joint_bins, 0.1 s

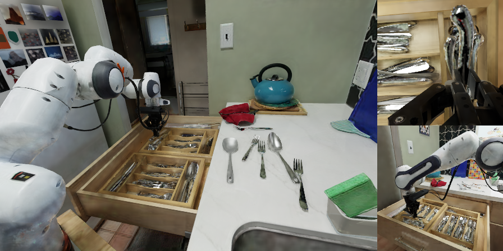R joints 22 49 1 -70 -1 110 7, 652 279 -93, -17 -6 -98, -28 96 -1, 16. Camera 6 -451 398, 72 55 -43, 57 -82 -8

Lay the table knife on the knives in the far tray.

128 130 128 128 128 129 128 0
